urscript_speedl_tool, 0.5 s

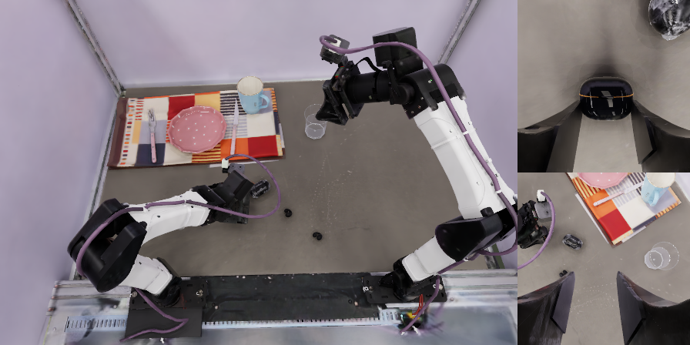R 118 596 506, -74 55 40, 49 2 87, 47. L -117 928 395, 5 87 48, 99 0 -12, 54. Camera 951, -4 87 50, 100 5 0

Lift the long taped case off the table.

speedl(in_tool([0.000, 0.000, 0.000, 0.00, 0.00, 0.00]), a=5) # right
rq_move(118) # right
speedl(in_tool([0.001, 0.001, -0.003, 0.00, -0.02, 0.00]), a=5) # left
rq_move(57) # left
